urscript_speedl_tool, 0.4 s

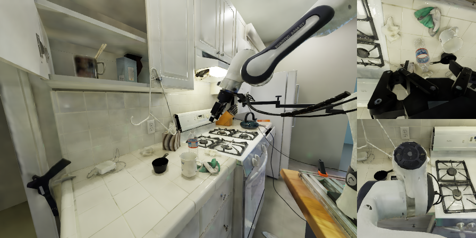R 186 111 620, -35 91 22, -56 -2 -83, 85. Camera 376, 0 15 99, 100 3 0

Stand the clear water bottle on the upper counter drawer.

speedl(in_tool([-0.081, 0.004, 0.063, 0.04, -0.17, 0.07]), a=5)
rq_move(0)
